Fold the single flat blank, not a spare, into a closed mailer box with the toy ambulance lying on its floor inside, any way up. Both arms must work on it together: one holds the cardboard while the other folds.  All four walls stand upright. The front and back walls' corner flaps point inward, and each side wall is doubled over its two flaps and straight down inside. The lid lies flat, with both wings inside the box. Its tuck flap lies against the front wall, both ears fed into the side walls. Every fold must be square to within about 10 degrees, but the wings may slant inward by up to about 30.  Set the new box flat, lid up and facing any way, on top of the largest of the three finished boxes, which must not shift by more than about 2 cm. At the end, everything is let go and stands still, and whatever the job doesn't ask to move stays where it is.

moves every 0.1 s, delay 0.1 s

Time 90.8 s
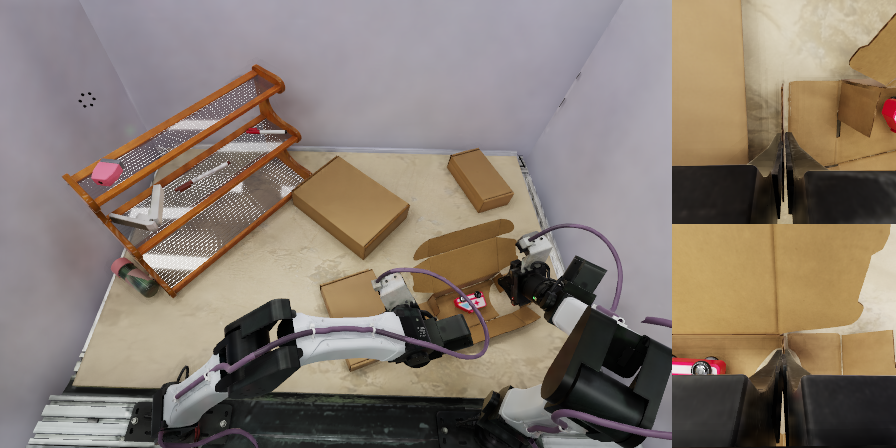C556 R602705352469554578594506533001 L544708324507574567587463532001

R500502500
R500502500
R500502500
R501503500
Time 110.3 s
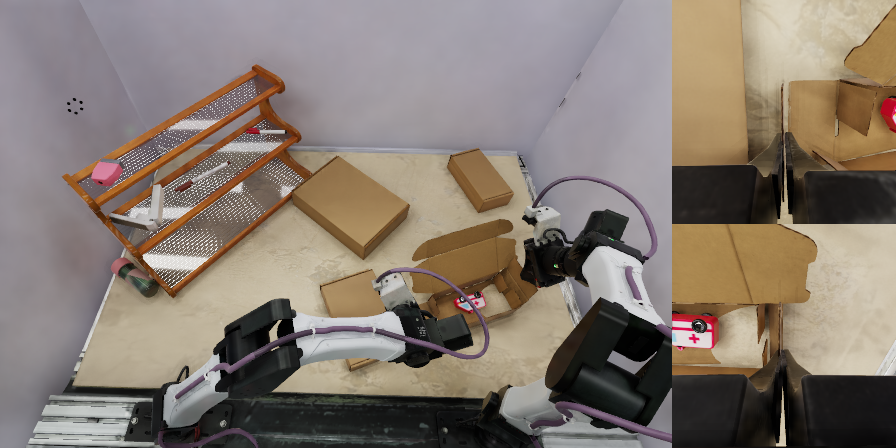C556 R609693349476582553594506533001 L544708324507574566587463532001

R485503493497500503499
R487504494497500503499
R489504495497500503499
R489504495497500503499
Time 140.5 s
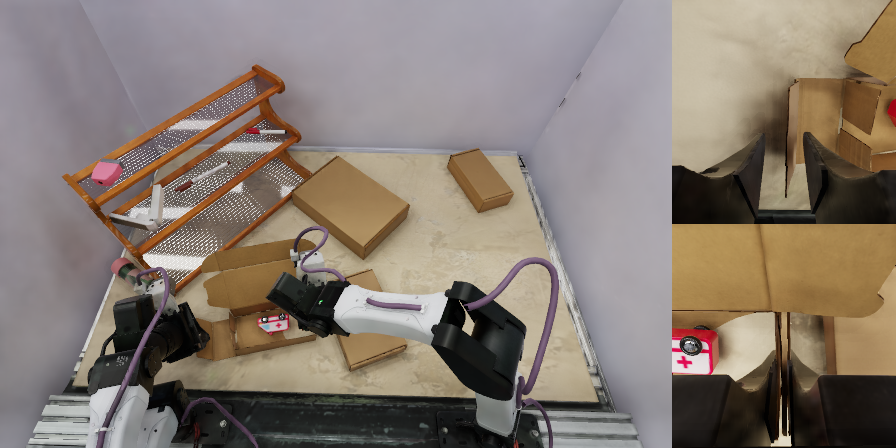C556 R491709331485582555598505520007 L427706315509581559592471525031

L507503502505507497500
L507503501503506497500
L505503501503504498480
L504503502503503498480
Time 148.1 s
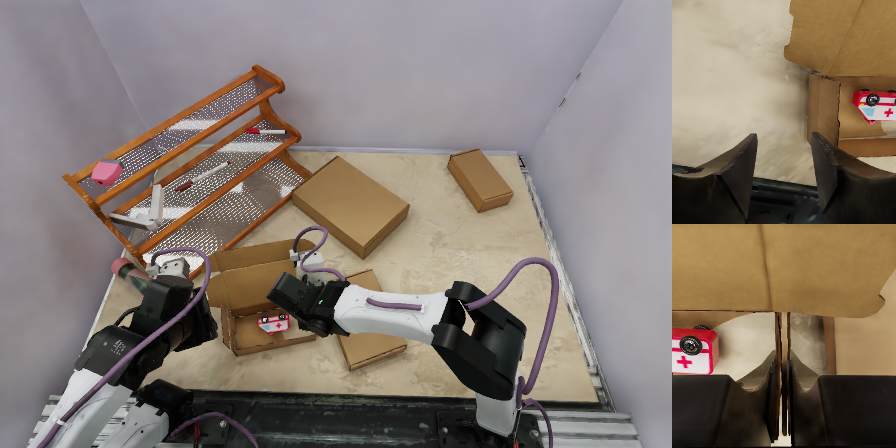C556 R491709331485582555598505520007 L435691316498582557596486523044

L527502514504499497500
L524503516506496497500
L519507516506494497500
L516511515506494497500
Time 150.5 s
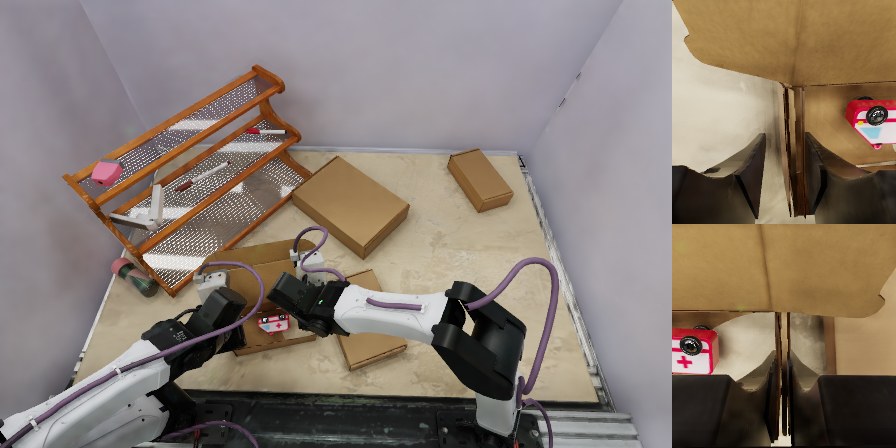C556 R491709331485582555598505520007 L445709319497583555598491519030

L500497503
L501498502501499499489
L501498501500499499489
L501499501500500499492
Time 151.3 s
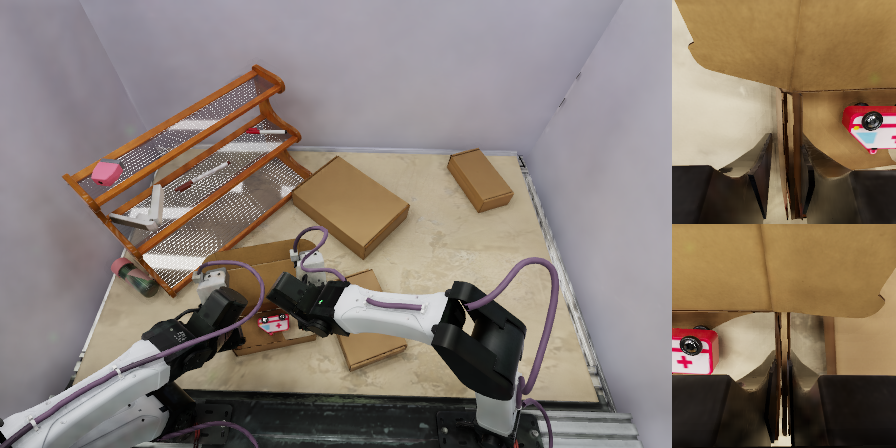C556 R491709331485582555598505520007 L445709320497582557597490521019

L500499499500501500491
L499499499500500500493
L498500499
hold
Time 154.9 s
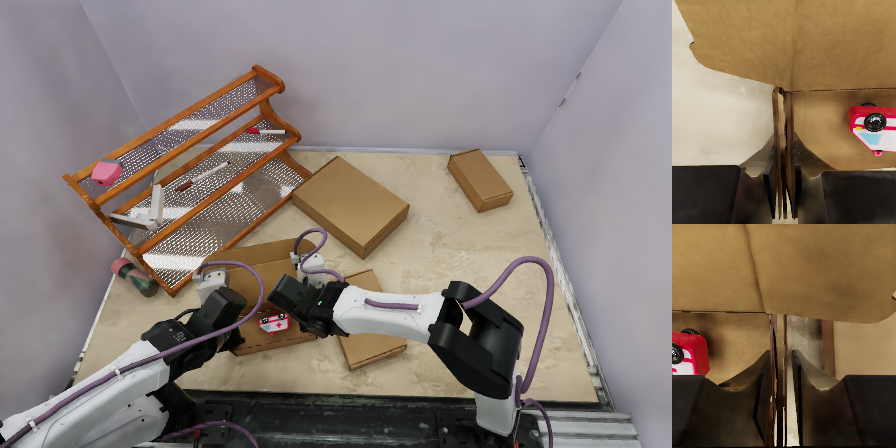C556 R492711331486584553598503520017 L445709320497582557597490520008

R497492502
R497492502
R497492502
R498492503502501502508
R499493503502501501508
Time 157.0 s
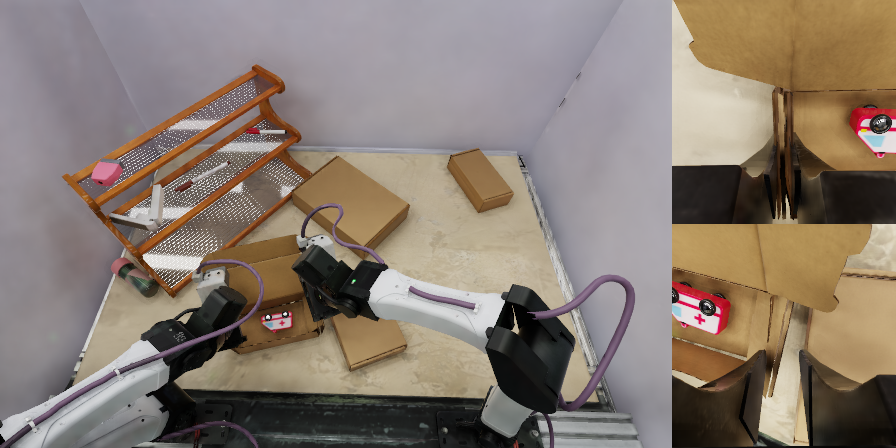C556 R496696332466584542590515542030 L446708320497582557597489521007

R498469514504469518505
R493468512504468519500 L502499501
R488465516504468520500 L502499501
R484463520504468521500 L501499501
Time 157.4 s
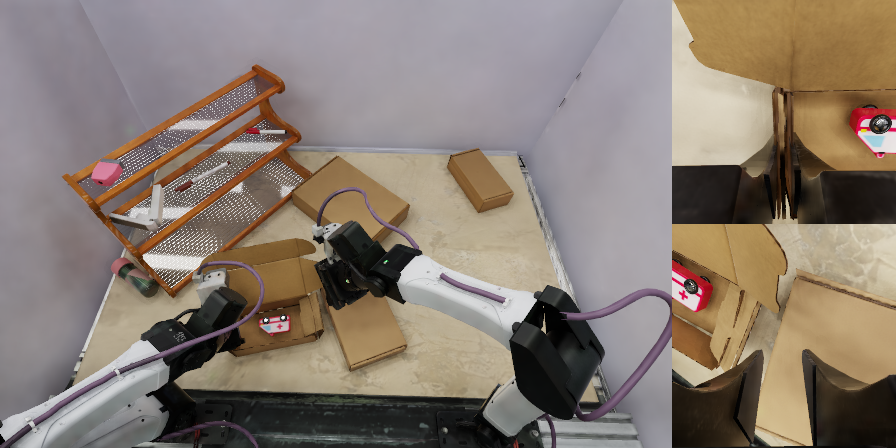C556 R503694337451582530577524559034 L445709319496583556598491520007

R481461525504468522500 L501499502
R477459530504468522500 L501499501
R478464530503468520500 L502500501
R482468526501468518500
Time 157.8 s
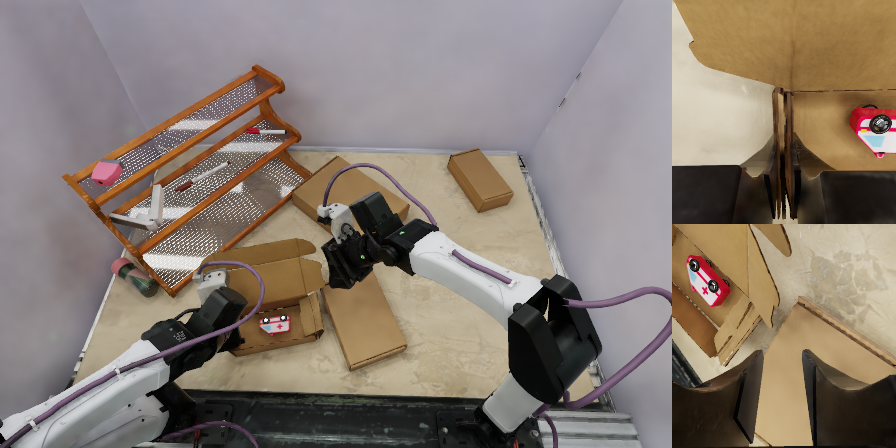C556 R501687345434573517557535574034 L445709319496583556598491520007

R485474514501475515500
R487475511501478514500
R488476508501480513500
R487475513502481513500
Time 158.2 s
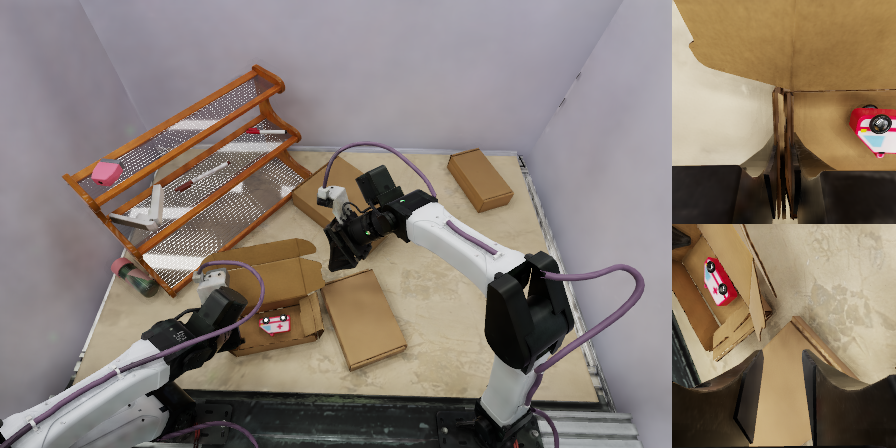C556 R500683352426567501538541583034 L445709319496583556598491520007

R489478514502484513500
R492482511502488511500
R492483508502491510500
R490482509503492509500
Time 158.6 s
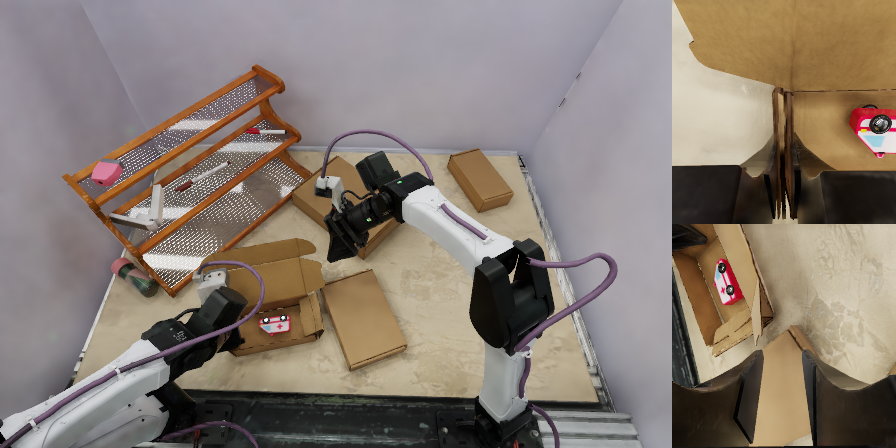C556 R498681356423563492527543586034 L445709319496583556598491520007

R489481511504493509500
R490482513504494509500
R491484512503495509500
R492485509503496508500
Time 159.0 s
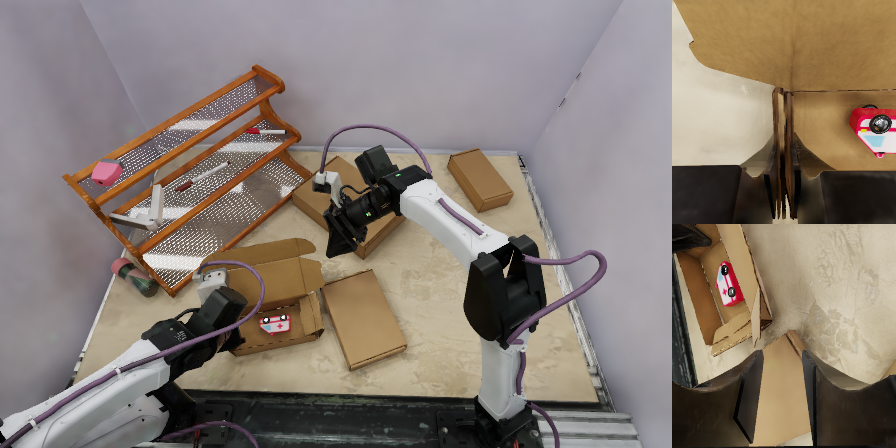C556 R497680357422561490523543587034 L445709320496583556597491520007

R492486507503496508500
R492486505503496507500
R491485505503496508500
R491485506503497508500
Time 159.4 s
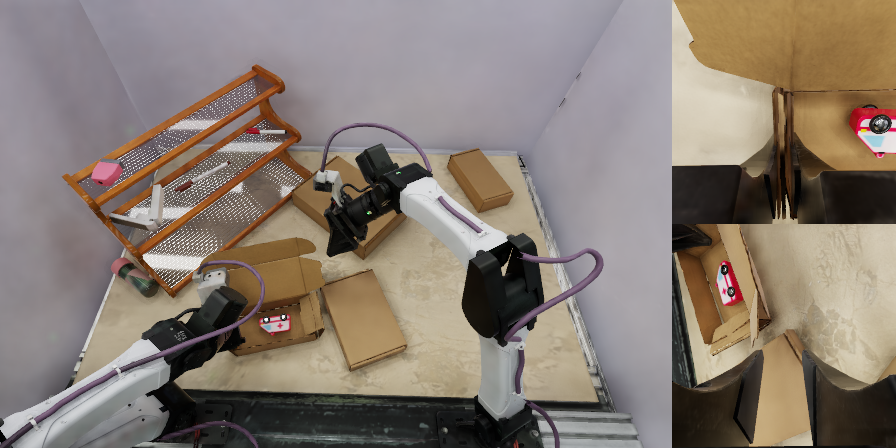C556 R498679358421561489522543588034 L445709320496583556597490520007

R491486506503497508500
R492488506503498507500
R494491505503498505500
R496495504502499503500
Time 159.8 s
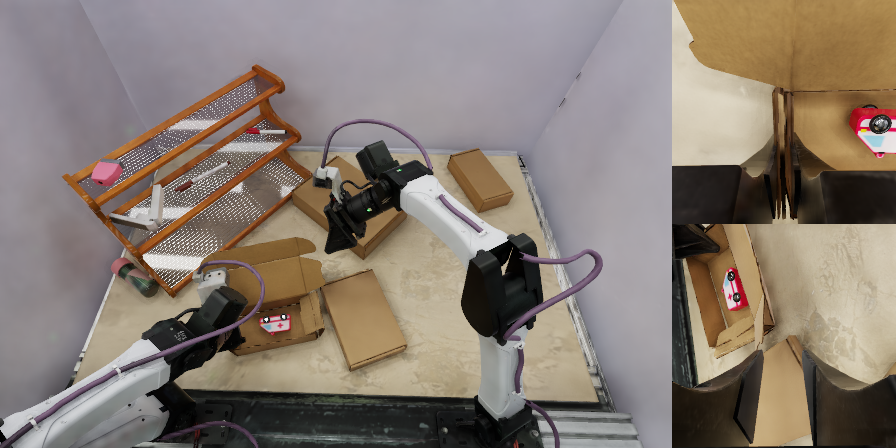C556 R497677359419558488518543588034 L445708320496582556597490520007

R497497503
R499500502
hold
hold
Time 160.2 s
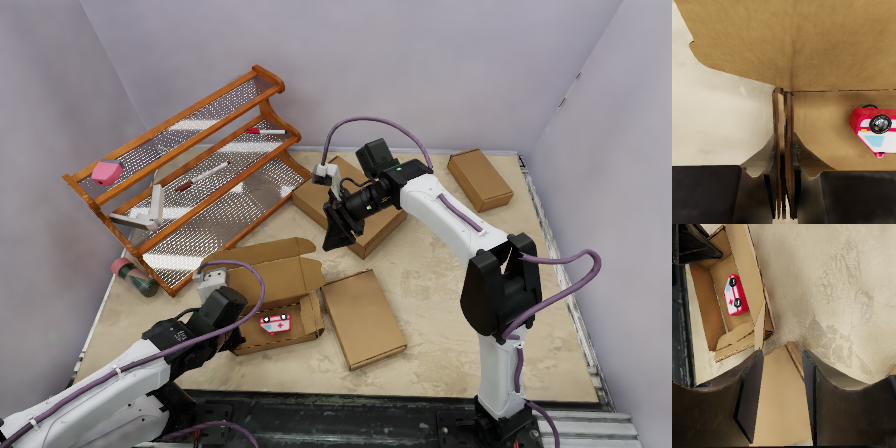C556 R495676360418556488516542589034 L445708320496582557597490520007

hold
hold
R502501498499497500500 L499500500500500501494
R503502496498494501500 L499500500500499502494
R503501495497489503500 L499500500499499505494
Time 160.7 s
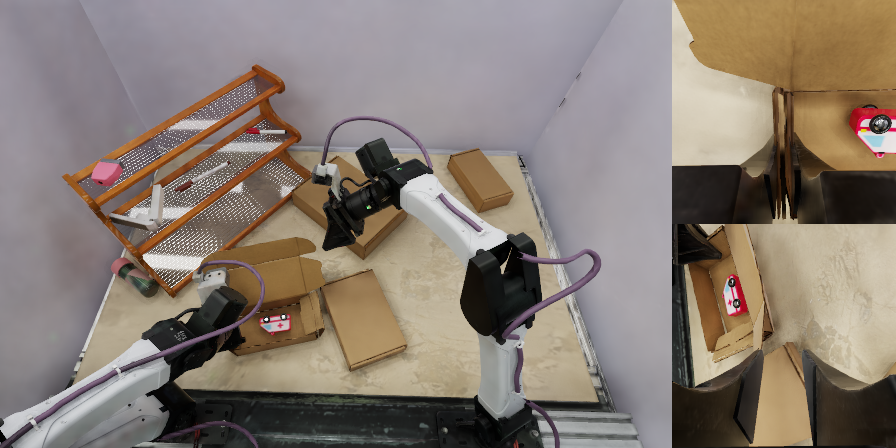C556 R495676360417555488515542590034 L445708320496582557597490520007

R505502492495485505500 L500500500498499508494
R503501493494484505500 L500499501498499508494
R503502493494484506500 L500497502499499507494
R496504490494488504500 L498498501499498504494
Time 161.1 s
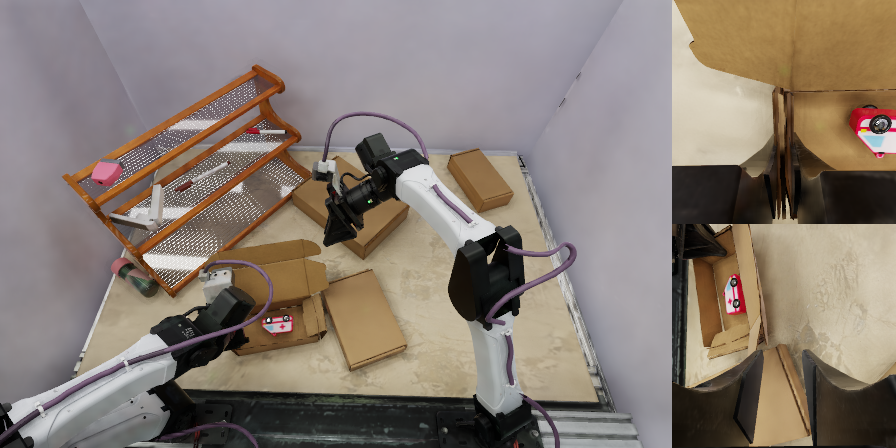C556 R495676363417551479503541591034 L447709320493583556598495519008

R490505487495491503500 L496499499499498503494
R483506483495495501500 L496499499499498503494
R478505483496497501500 L496499499499498503494
R479504484497497501500 L496499499500498503494
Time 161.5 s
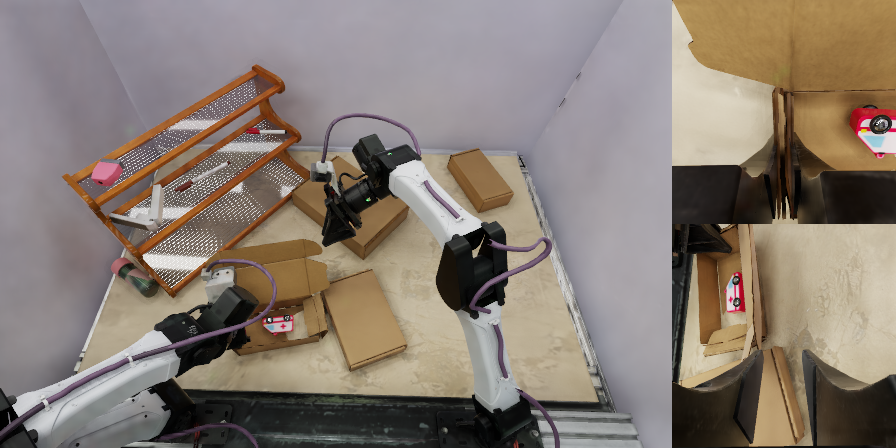C556 R493678364417548473495542591034 L447709320492583555598496520008

R480506483496498500500 L496499499500499503494
R484507483495499499500 L496499499
R488508485494500498500 L496499499
R491505485495500498500 L497499500
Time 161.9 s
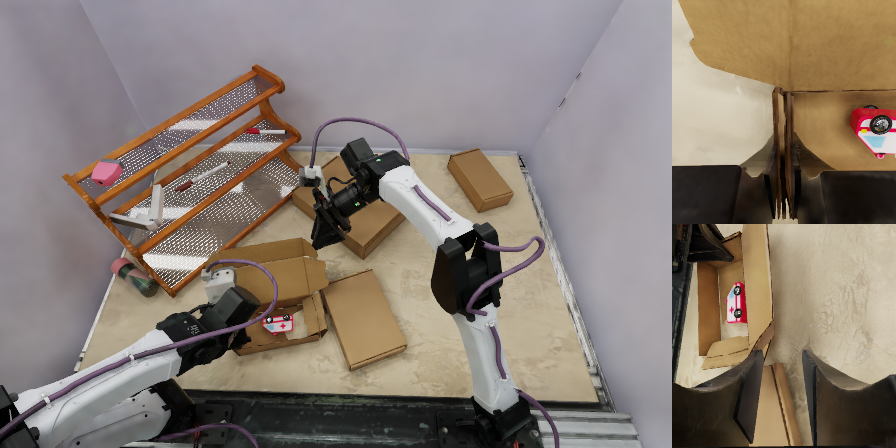C556 R487680362417547471492541591034 L447709320491583555598497521008

R494502487495500498500 L498499500
R497502488495500498480
R499501489496500498480
R499501489496500498470
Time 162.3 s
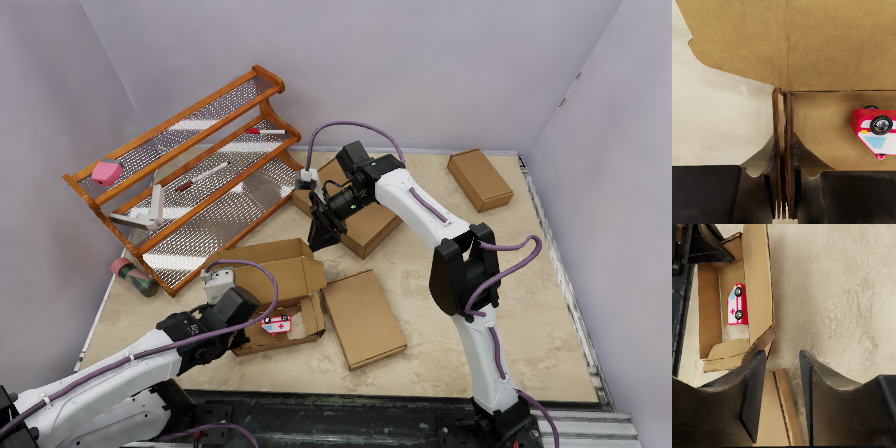C556 R486681361417547471493542590023 L446708320489583555598499521007

R499501489496499498483
R499500489496499498491
R499499489496499499500
R500499491497500499500
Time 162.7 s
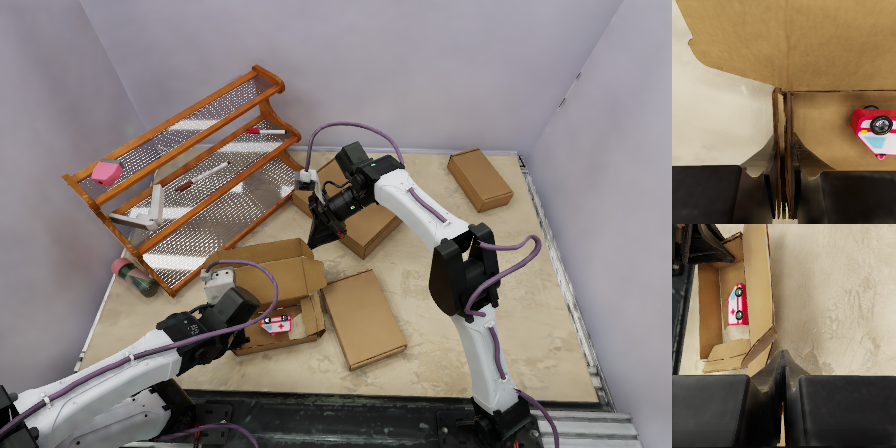C556 R485681360417547470492543590000 L446708320489583555598499521007

R502499493497500499500
R502496496
R501491499
R501491499500500501500
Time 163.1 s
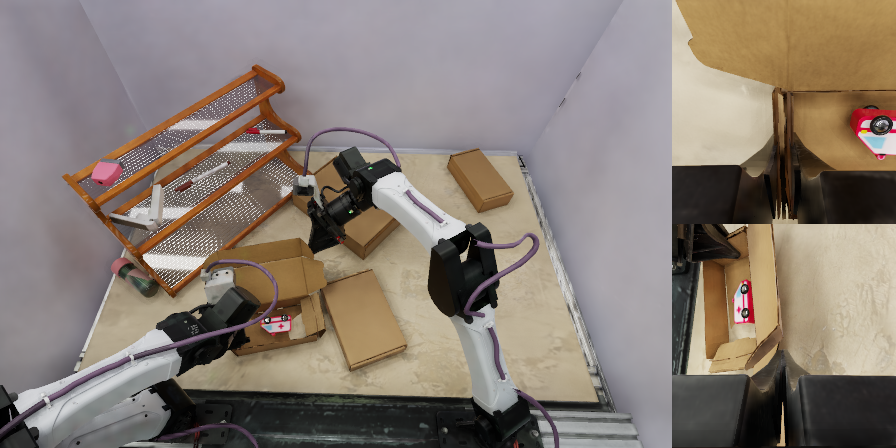C556 R485684358418548468493547588000 L446708320489583555598499521007

R501491499
R501490498498500500500
R501490498497500500500
R501490498496500500500
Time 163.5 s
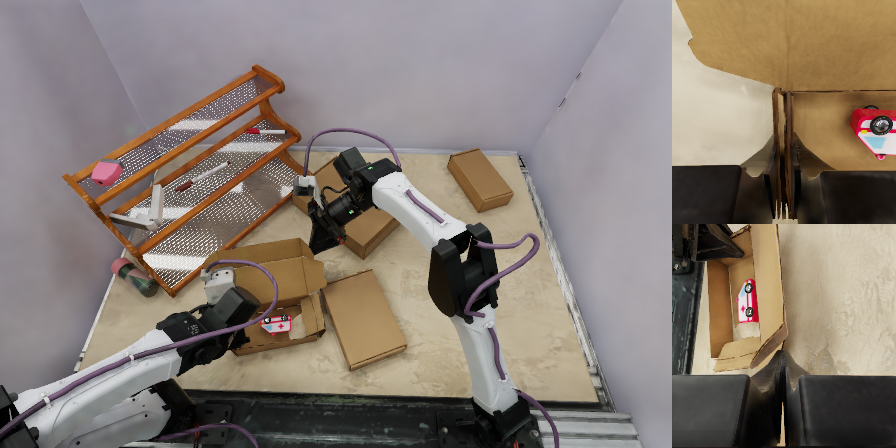C556 R486683357418547467493549587000 L446708320489583555598499521007

R501493498495500499500
R501497497493500499500
R501500498492500498500
R501505498491500498500
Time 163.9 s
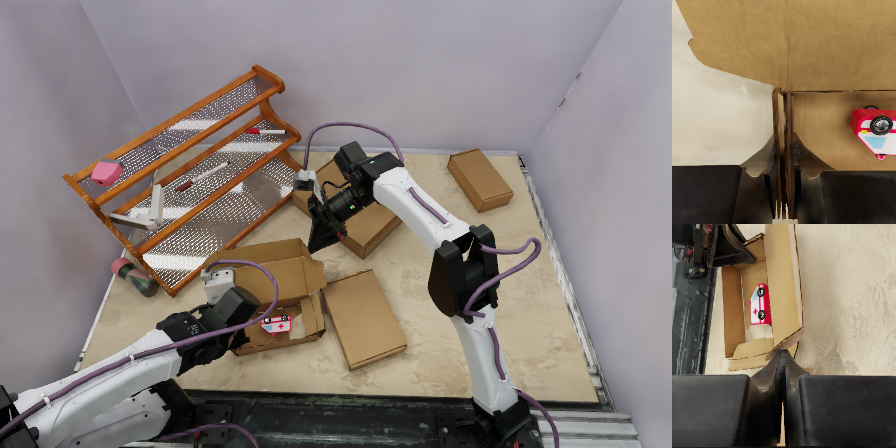C556 R486678356418546466493551586000 L446708320489583555598499521007

R501510499491500497500
R501516499490500496500
R501519500490500495500
R500520502491500496500
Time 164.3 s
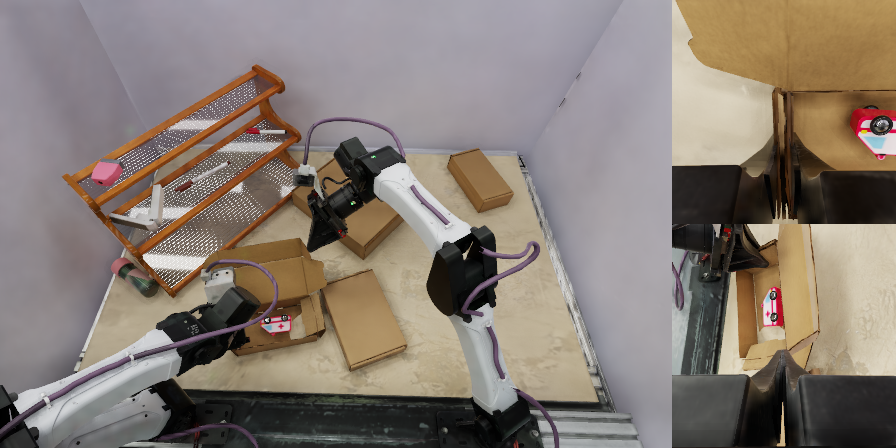C556 R486674355418544464492554584000 L446708320489583555598499521007

R500519503493501497500
R500518503494501498500
R500518503495501498500
R500519504496500498500
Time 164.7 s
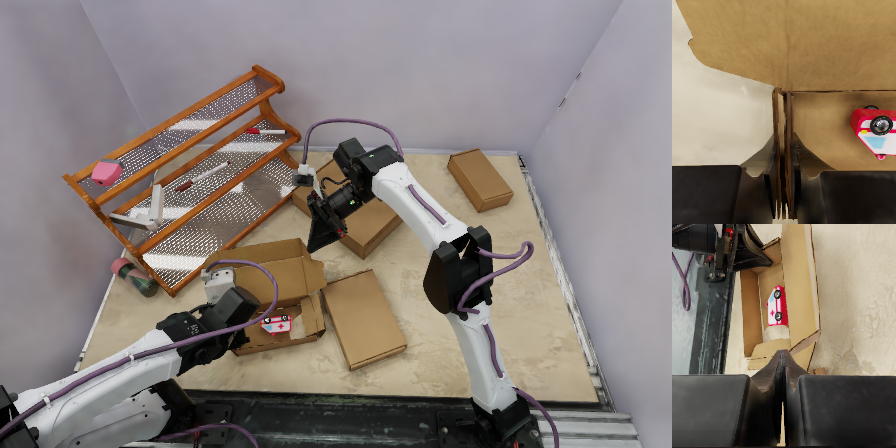C556 R486675354418544462493557582000 L446708320489583555598499521007

R500518503496500498500
R500516503497500498500
R500507502
R500497501
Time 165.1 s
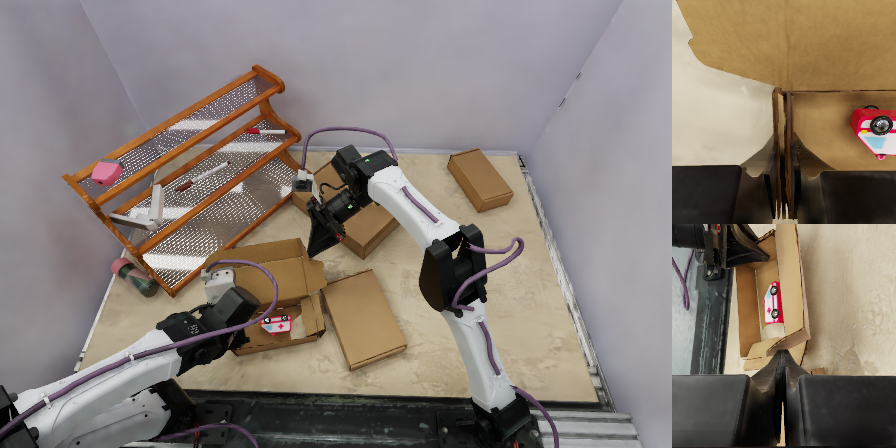C556 R485680354419544460494561579000 L446708320489583555598499521007

R500494501
R500494501
R500494501
R500494501
R500495501
R500496501
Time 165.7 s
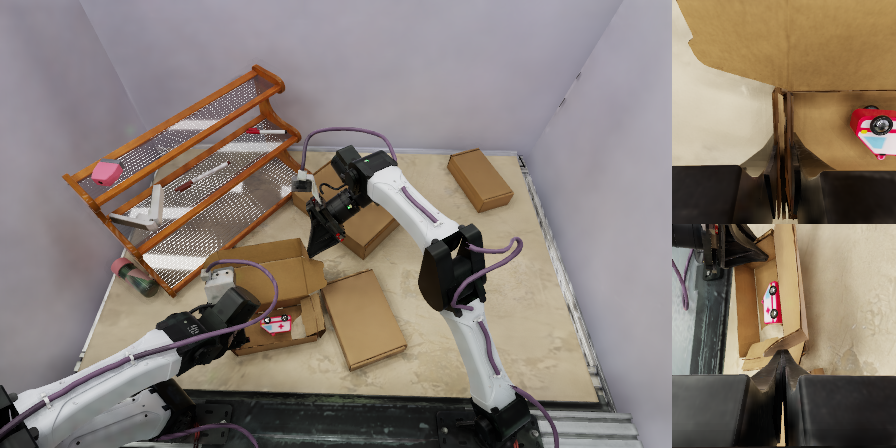C556 R485680355419544460494561579000 L446708320489583555598499521007

R501497500
R501497500
R501497500
R501497500
R501495502504499503500
R501493505508498507500
R503488507513498512500
R506484507516497517500
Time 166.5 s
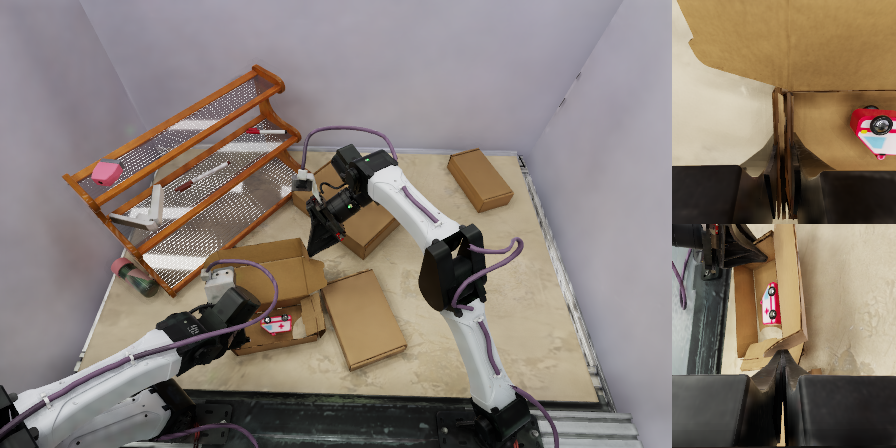C556 R485680355419543461493559580000 L446708320489583555598499521007

R503480511515498518514
R498476517514499519509
R487479522509500516523
R481484522504501513514
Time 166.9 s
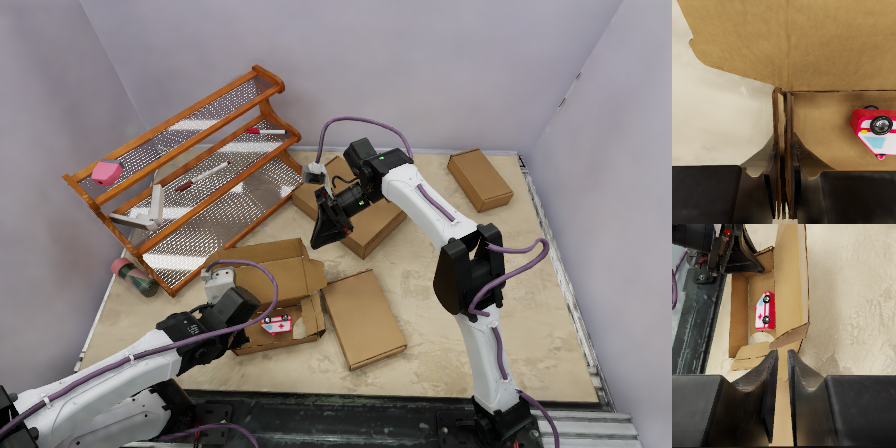C556 R487673358414537466486547587011 L446708320489583555598499521007

R473490516502501509517
R469498511500501506507
R472511505497501502505
R472516500496500500506
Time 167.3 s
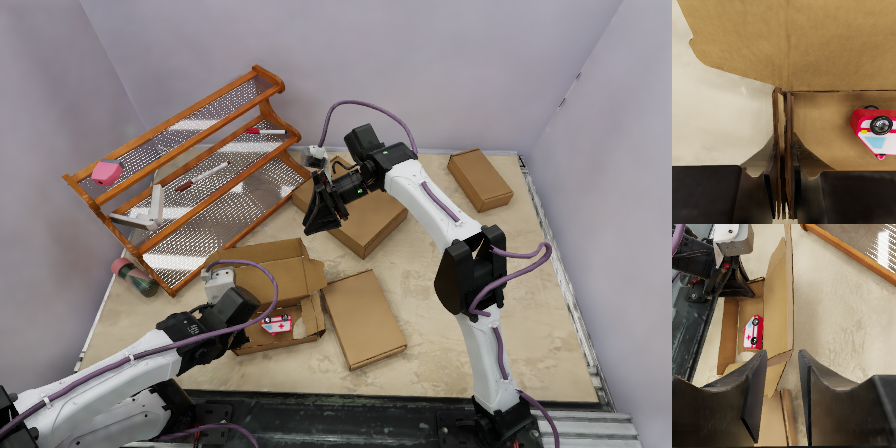C556 R484666363410531470483539590028 L446708320489583555598499521007

R475519498496500499506
R479522499496500499500
R482524500496500498500
R484526500496500497500
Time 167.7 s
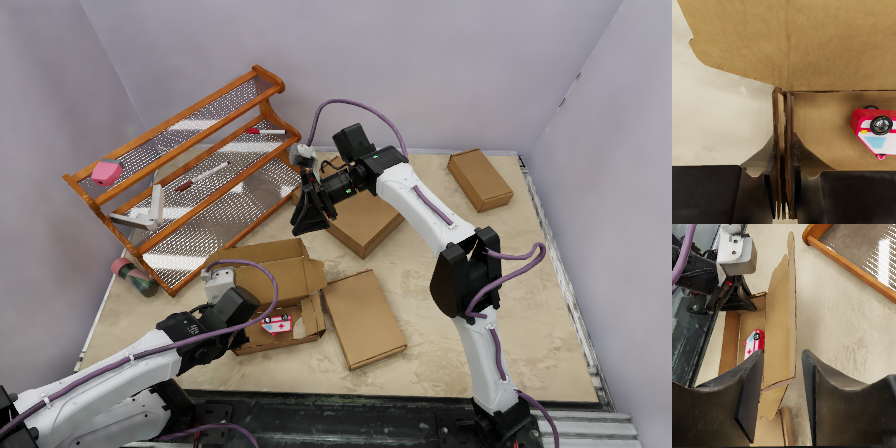C556 R478664362409529469482539590034 L446708320489583555598499521007

R485526499496500497500
R485527499496500497500
R485527498496500497500
R488528499496500496500
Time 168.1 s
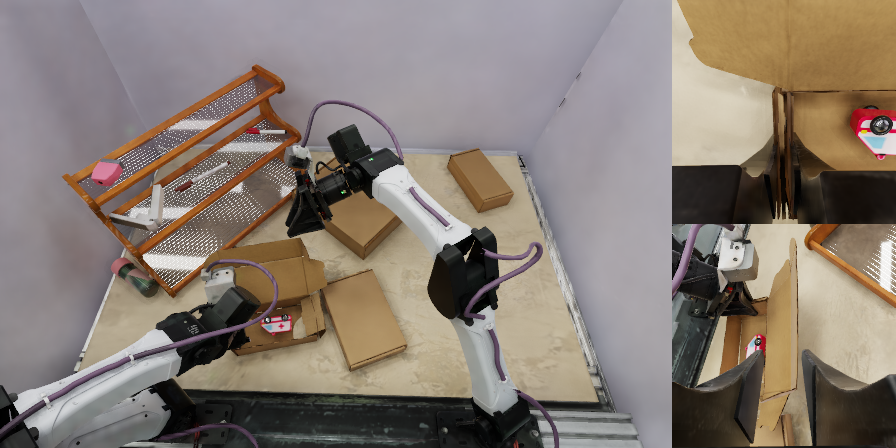C556 R476664361409528468481539590034 L446708320489583555598499521007

R490528500496501496500
R492528501497501496500
R493528503497501496500
R494526502497501496500
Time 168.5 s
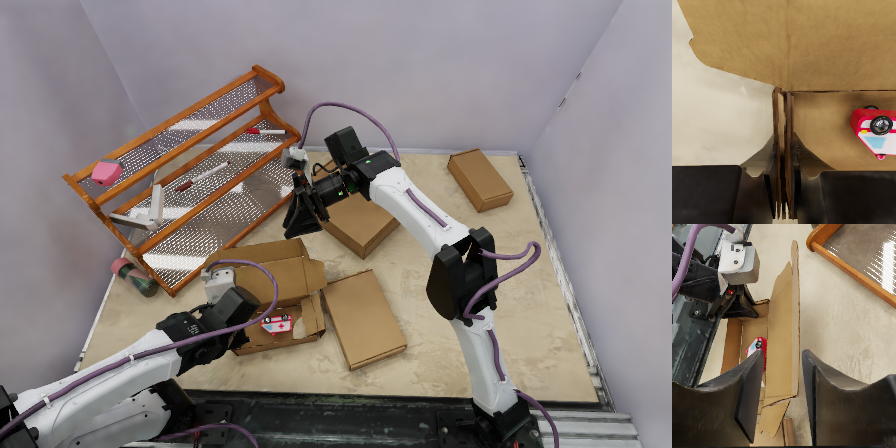C556 R474665360409528468480540590034 L446708320489583555598499521007

R494525502497501496500
R494523502498501496500
R496520502498501497500
R498512502
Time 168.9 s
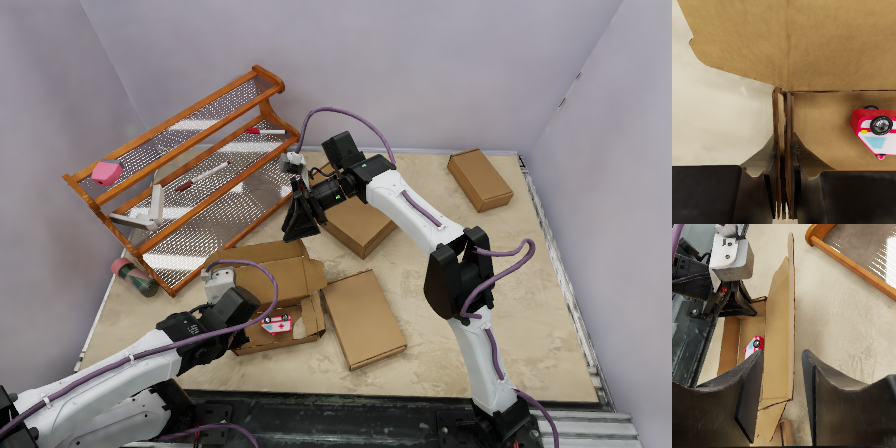C556 R473669360410529467481542589034 L446708320489583555598499521007

R500503502
R500496502
R501495501
R501496500
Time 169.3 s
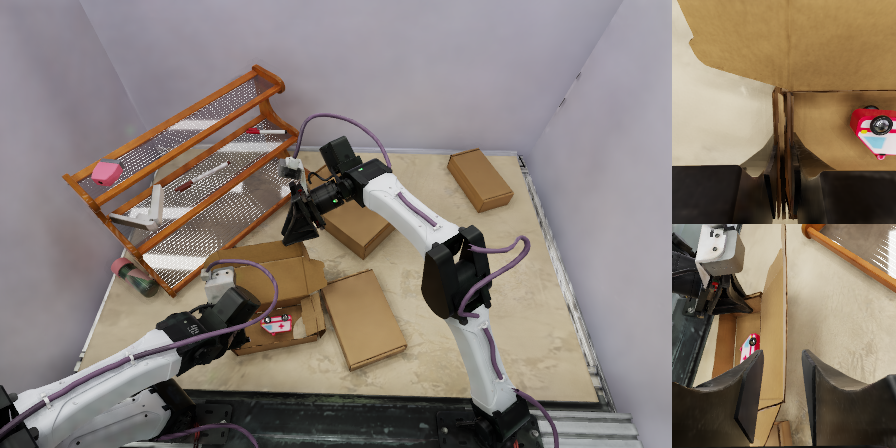C556 R472672361410530468483543588034 L446708320489583555598499521007

R501496500
R501496500
R501496500
R501496500
R501496500
R501496500
R500499499501500499500
R499502498
R496508495501499496500
R493513492502498495500
R490517489502497494500
R488519488502496494500
